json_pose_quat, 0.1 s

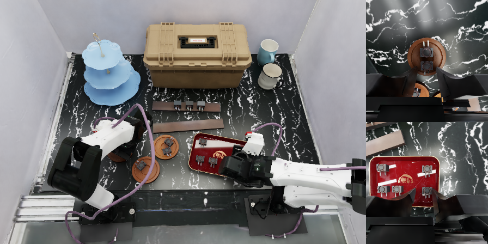R 154 -185 57, 72 -15 -68, -24 -97 -4, 47. L 239 262 33, 22 53 -82, 93 -37 0, 54. Camera -164 50 946, 49 -3 -87, -5 -100 0
{"right": {"position": [0.154, -0.185, 0.057], "rotation": [0.029, 0.908, -0.121, 0.400], "gripper": 0.047}, "left": {"position": [0.239, 0.262, 0.033], "rotation": [0.168, -0.790, -0.534, -0.250], "gripper": 0.054}}

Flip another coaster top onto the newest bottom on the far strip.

{"right": {"position": [0.152, -0.191, 0.053], "rotation": [0.043, 0.907, -0.119, 0.401]}, "left": {"gripper": 0.055}}
